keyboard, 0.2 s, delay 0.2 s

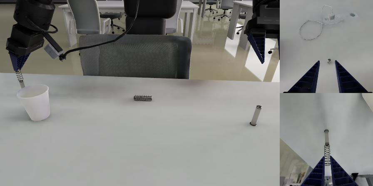R -384 231 575, -45 89 6, -13 0 -99, 15. L 318 161 447, -20 62 -76, -96 0 26, 39. Camera 334, 0 49 87, 100 0 0

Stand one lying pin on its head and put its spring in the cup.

R> s1 x15
